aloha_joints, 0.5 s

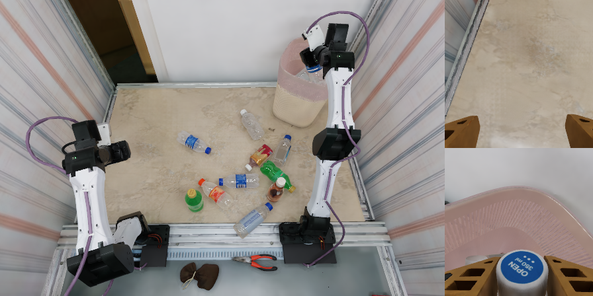R joints -5 133 152 -51 -10 -31, 613 -332 335, 85 10 -52, 32 -88 36, 29. L joints 18 56 62 -63 1 -1, 230 377 238, 54 17 -83, 30 -95 0, 63. Camera -166 0 962, 49 0 -87, -1 -100 -1
[0.317, 0.971, 1.086, -1.092, 0.011, -0.011, 0.68, -0.089, 2.318, 2.646, -0.890, -0.178, -0.547, 0.31]

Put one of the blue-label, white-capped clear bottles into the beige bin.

[0.317, 0.971, 1.086, -1.092, 0.011, -0.011, 0.69, -0.119, 2.486, 2.714, -0.942, -0.111, -0.304, 0.26]
